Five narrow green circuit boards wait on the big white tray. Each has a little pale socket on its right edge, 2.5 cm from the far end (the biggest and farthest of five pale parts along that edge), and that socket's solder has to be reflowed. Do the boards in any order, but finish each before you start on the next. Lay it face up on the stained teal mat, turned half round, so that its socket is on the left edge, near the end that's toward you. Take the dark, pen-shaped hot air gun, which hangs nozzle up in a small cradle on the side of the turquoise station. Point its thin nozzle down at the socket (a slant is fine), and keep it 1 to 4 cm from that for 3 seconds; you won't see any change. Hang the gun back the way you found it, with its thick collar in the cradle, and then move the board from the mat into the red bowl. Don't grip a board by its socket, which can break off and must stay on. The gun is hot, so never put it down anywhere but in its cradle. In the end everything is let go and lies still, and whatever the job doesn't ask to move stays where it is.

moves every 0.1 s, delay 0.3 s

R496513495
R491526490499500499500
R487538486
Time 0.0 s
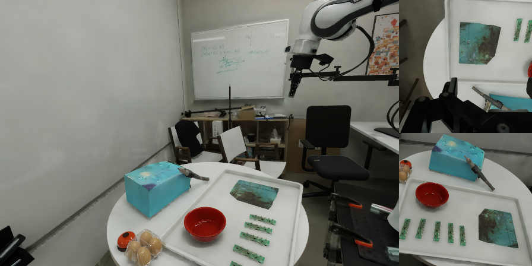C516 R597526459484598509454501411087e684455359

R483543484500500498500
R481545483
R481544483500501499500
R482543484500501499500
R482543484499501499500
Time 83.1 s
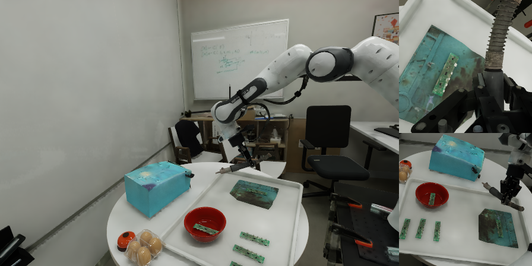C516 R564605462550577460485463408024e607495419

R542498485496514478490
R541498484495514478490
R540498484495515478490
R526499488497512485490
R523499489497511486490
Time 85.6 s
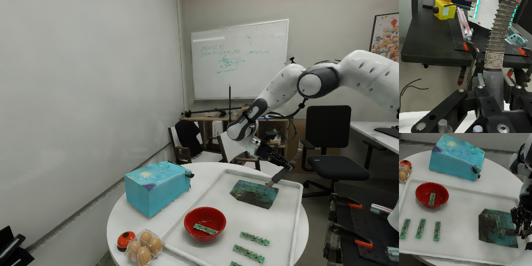C516 R602604449565531430434477428024e608506426

R499498498
R499498499
R499498499
R499498499
R499498499
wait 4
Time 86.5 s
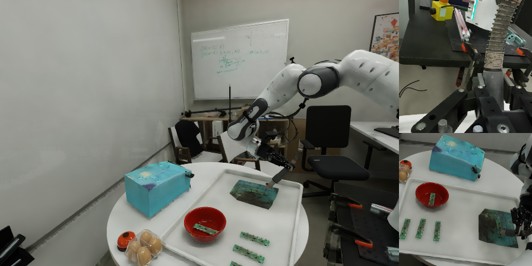C516 R602603449564531429433478430024e608506426

hold
hold
hold
hold
hold
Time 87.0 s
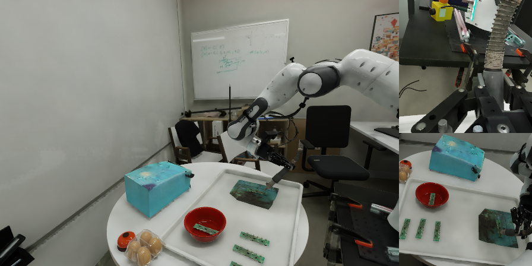C516 R602603449564531429433478430024e608505426

hold
hold
hold
hold
hold
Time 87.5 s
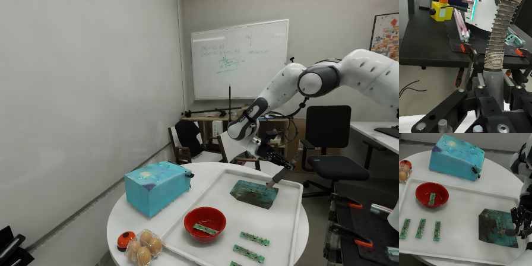C516 R602603448564531429433478430024e608505426

hold
hold
hold
hold
hold
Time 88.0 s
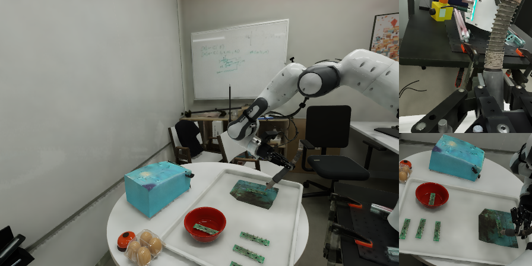C516 R602603448564531429433478430024e608505426

hold
hold
hold
hold
hold
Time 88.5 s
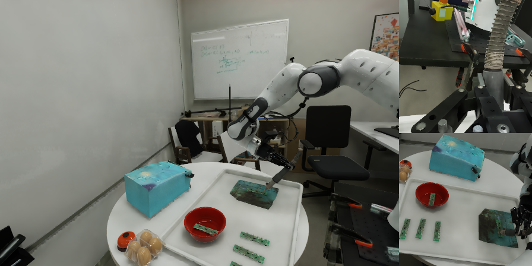C516 R602603449564531429433478430024e608505426

hold
hold
hold
hold
hold
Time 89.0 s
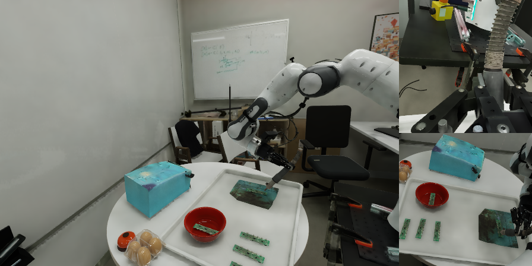C516 R602603449564531429433478430024e608505426

hold
hold
hold
hold
hold
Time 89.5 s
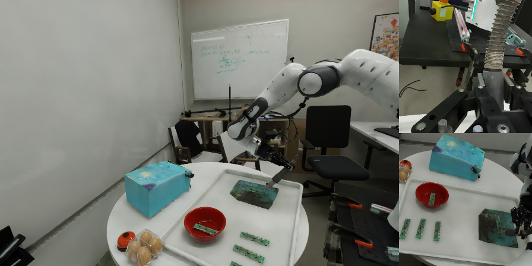C516 R602603449564531429433478429024e608505426

hold
hold
R487500505501497506490
R474500509502493512490
R462499514504490518490
R455496516504488522490
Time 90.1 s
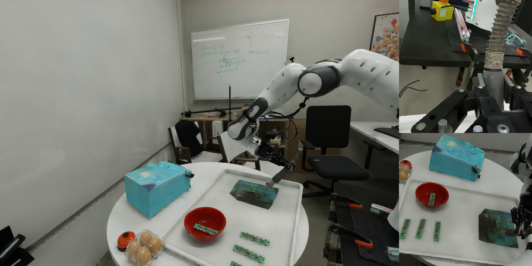C516 R602603449564531430433478429024e608505426

R453494518504487523490
R454493518504487523490
R455494519504487523490
R456496519504487523490
R456497518504486523490
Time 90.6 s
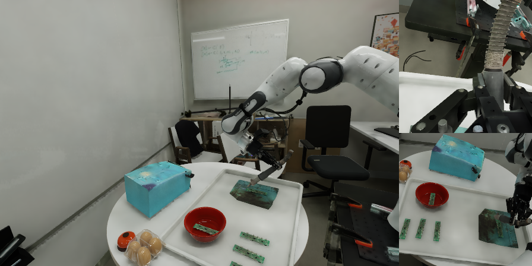C516 R587604453563550440448469421024e607502423

R456498518504486523490
R455498517504486523490
R456499517504486523490
R456500516504486522490
R457500516504486522490
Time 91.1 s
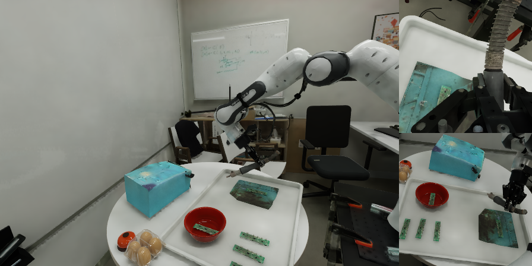C516 R567604461552573455474464411024e607496420

R458501515504486522490
R458502515504486522490
R459503514503486522490
R459503513503486523490
R459504513503487523490
